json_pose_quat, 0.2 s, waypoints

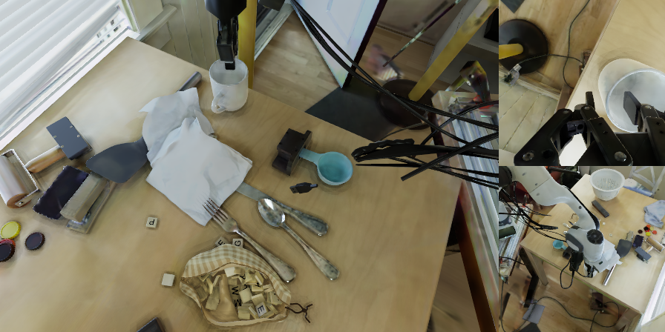R 590 -275 102, -2 1 -100, 0 100 1, 41. Camera 518 204 535, 3 -45 -89, -100 -7 0
{"arm": {"position": [0.590, -0.275, 0.102], "rotation": [0.009, 0.002, -1.000, -0.007], "gripper": 0.041}}

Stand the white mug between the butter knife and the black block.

{"arm": {"position": [0.591, -0.276, 0.093], "rotation": [-0.001, 0.002, -1.000, -0.001], "gripper": 0.042}}
